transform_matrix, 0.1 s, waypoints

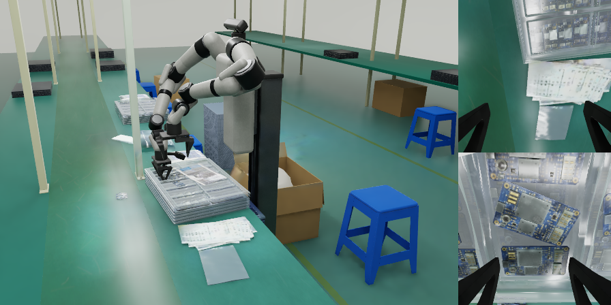R 358 -104 83, 0 0 -100, -10 99 0, 65. L 348 177 285, -1 0 -100, -100 0 1, 89. Base. Camera 648 1681 853, -31 -89 -34, -95 32 0
right matrix: -0.995 -0.101 0.001 0.358 -0.101 0.995 -0.002 -0.104 -0.001 -0.003 -1.000 0.083; gripper: 0.065
left matrix: 0.002 -1.000 -0.013 0.348 -1.000 -0.002 -0.005 0.177 0.005 0.013 -1.000 0.285; gripper: 0.089
base: 0.000 0.000 0.000

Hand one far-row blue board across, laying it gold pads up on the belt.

right matrix: -0.994 -0.107 -0.005 0.358 -0.106 0.994 -0.007 -0.104 0.006 -0.006 -1.000 0.082; gripper: 0.054
left gripper: 0.047
